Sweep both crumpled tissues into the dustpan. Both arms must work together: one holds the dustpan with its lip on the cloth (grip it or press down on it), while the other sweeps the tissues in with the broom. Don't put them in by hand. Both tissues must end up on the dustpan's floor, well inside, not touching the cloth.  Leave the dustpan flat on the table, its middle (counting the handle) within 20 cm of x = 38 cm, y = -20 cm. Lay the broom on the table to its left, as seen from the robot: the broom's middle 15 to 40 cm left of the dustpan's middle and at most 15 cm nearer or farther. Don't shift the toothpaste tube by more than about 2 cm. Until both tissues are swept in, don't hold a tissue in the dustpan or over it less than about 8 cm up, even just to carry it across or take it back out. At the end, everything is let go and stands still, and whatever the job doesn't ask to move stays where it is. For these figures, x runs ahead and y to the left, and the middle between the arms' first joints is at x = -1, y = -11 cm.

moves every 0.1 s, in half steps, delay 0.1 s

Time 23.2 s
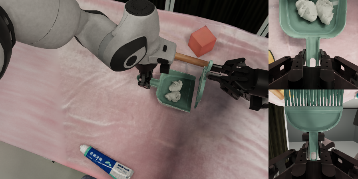C562 R554659345404501529471499404019e581572252 L512696358510599498474501403028e437562297

R515516501503490501490 L510546475
R503516508503490501490 L500550487
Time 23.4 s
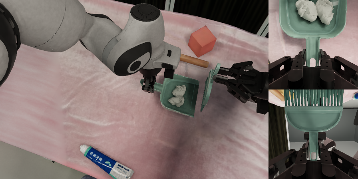C562 R557659343404501529471499404019e582572251 L514697355510599497474500403028e439562297

R503516509503490501490 L495548493
R503516509503492503490 L494536496
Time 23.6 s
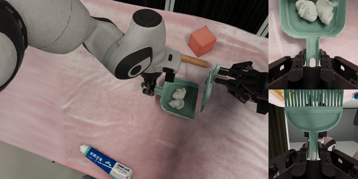C562 R557659343404501529471499404019e582572251 L514701354509600497474500403028e440564299

R505514509503492503490 L497522499
R505514509503492503490 L500510500
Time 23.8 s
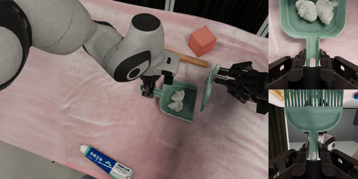C562 R556659343404501529471499404019e582572251 L514704353510599497474499403028e440565301

R506514511503492503490
R506512511503492501490
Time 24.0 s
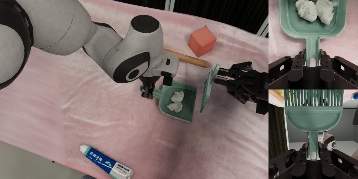C562 R556660343404501528472499404019e582573252 L513705353510599496474499403028e440566301

R507510513503494501490
R508504510
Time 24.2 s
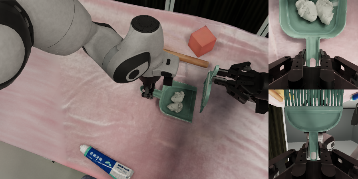C562 R556661343403501526474499403019e583574253 L514705353510599496474499403028e440566301

R506498506
R504494501
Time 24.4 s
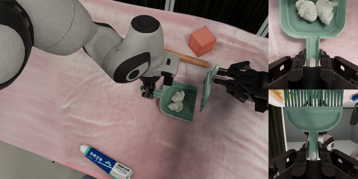C562 R557662344403500525475500403019e584576254 L514705354510599497474500403028e440566301

R503492497
R501494496
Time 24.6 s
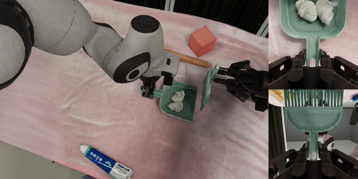C562 R557662345403500524476500403019e584576254 L514705354510599497474500403028e441566301

R501496496
R498496494
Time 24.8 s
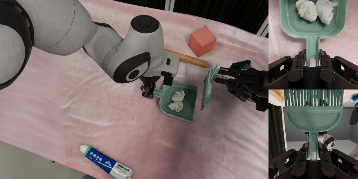C562 R557662345403500525475500403019e585576254 L514705354510599497474500403028e441566301

R496496495
R496496495
R496496495
R497496497
R499496496
R499496496
R498498494
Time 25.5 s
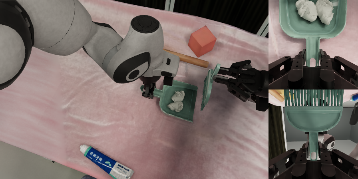C562 R557661345403500524476500403019e584576254 L514705354510599497474500403028e441566301

R498500494
R499502496
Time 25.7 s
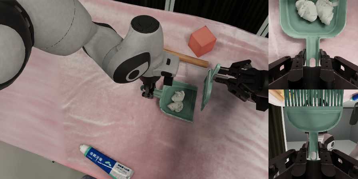C562 R557661345403500524476500403019e584576254 L514705354510599497474500403028e441566301

hold
hold
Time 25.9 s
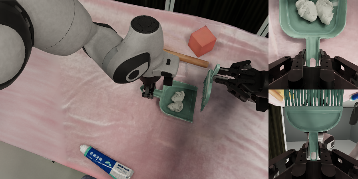C562 R557661344403500524476499403019e584576253 L514705353510599497474500403028e441566301

hold
R501502502
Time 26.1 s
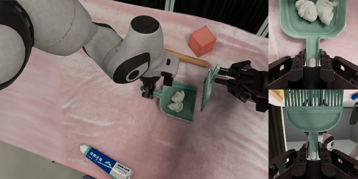C562 R557661344403500525475499403019e584575253 L514705353510599497474500403028e441566301

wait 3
L497498499500500500536
L497498499500500500536
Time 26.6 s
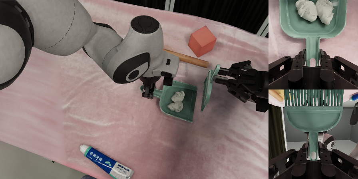C562 R557661344403500525475499403019e584575253 L514705353510599497474500403028e441566301

L497498499500500500536
L498498501500500500527
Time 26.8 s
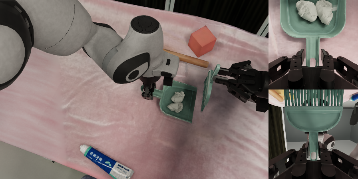C562 R557661344403500525475499403019e584575253 L514705353510599497474500403043e441566301

L500500500500500500515
hold
